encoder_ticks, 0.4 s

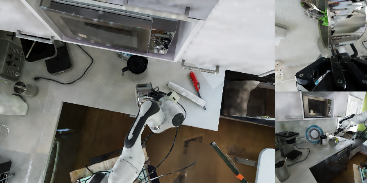R joints -29 9 -22 -106 45 124 -58, 514 -440 204, 58 12 -81, 19 94 28, 5. Camera 375 -294 1467, 13 -4 -99, -29 -96 0
1714,2152,1800,844,2557,3461,1384,5

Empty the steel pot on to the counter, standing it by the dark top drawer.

1594,2313,1793,1024,2728,3234,1418,0
